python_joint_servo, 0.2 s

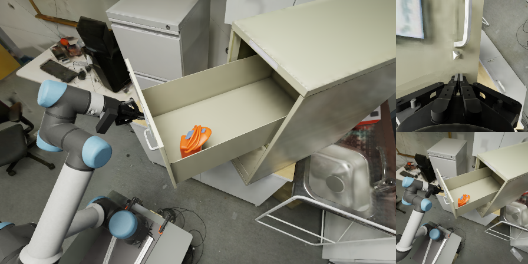R joints -182 -119 88 -97 -115 119, 349 17 545, 54 -44 -72, -55 46 -69, 1. Camera 43 -382 1114, 49 25 -83, 44 -90 -1
arm.servo_j([-3.176, -2.077, 1.543, -1.695, -2.007, 2.075])
arm.gripper.move(0.001)

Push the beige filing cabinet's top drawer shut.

arm.servo_j([-3.228, -2.056, 1.540, -1.728, -1.977, 2.032])
arm.gripper.move(0.000)
